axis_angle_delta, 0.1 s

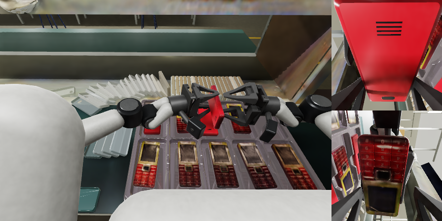R 399 -105 179, 7 100 -1, -1 2 100, 66. L 424 -77 170, 26 -96 -7, -2 6 -100, 55. Base. Camera 63 61 500, 70 0 -72, 0 -100 0

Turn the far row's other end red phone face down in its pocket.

right position: 0.7 -4.2 0.6; rotation: -0.06 -0.24 -0.97 5.9; gripper: 6.7
left position: 0.4 -1.6 -0.6; rotation: 1.00 0.02 0.04 8.2; gripper: 4.5
base: 0.0 0.0 0.1
